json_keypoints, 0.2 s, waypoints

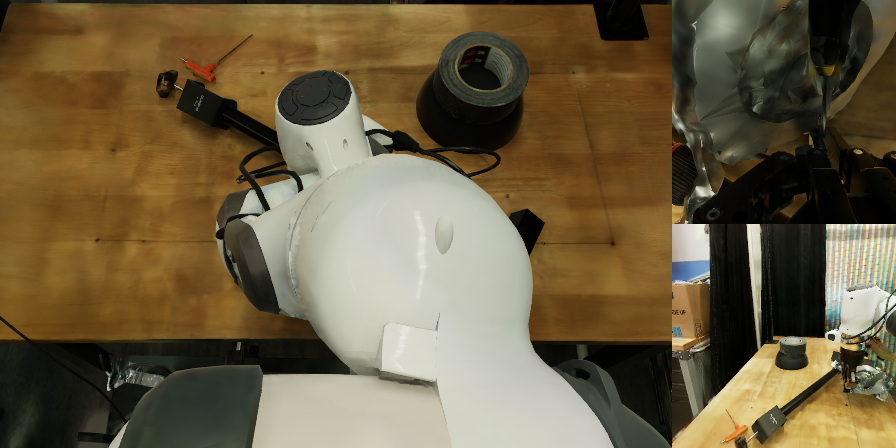R 346 -10 16, 2 -11 -99, -12 99 -11, 4. Camera 3 -22 817, 41 3 -91, 7 -100 0
{"arm": {"points": [344.1, 3.2, 135.2, 347.6, -21.7, 17.3, 344.6, 2.4, 14.6]}}

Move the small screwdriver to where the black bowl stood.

{"arm": {"points": [344.3, 3.3, 142.1, 347.4, -19.5, 23.9, 344.8, 0.2, 21.7]}}
